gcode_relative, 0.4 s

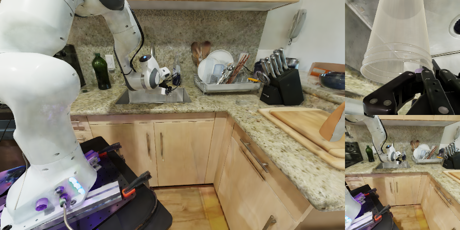R 671 279 17, 60 21 -77, -39 92 -5, 8. Camera 26 -439 346, 62 63 -46, 71 -70 0

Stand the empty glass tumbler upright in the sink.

G91 G1 X-0.1 Y0.3 Z-0.5 A0.0 B0.0 C-0.2 S0.3
